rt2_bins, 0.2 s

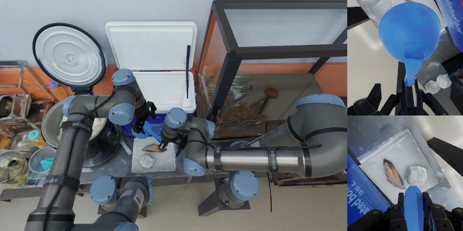R 222 45 359, 9 16 -98, -87 50 0, 26. L 266 117 469, -9 -20 -98, 86 -51 3, 88. Camera -164 24 1234, 54 -3 -84, -3 -100 2

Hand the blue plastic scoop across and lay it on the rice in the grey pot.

0 128 128 128 128 128 128 255 127 127 127 128 130 129 0
